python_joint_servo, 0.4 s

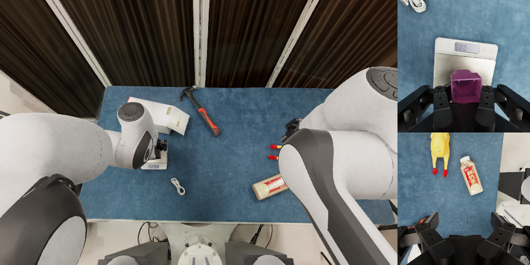R joints 1 -41 -1 -153 1 113 46, 335 -246 308, 1 2 -100, -100 1 -1, 85. L joints -6 15 -3 -146 1 161 117, 443 173 33, 0 0 -100, -12 99 0, 11. Camera 164 3 856, 40 -1 -92, 0 -100 1
right.servo_j([0.017, -0.709, -0.016, -2.671, 0.009, 1.975, 0.798])
right.gripper.move(0.085)
left.servo_j([-0.112, 0.255, -0.051, -2.556, 0.020, 2.807, 2.050])
left.gripper.move(0.011)

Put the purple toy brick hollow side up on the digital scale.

left.servo_j([-0.117, 0.277, -0.047, -2.539, 0.043, 2.811, 2.027])
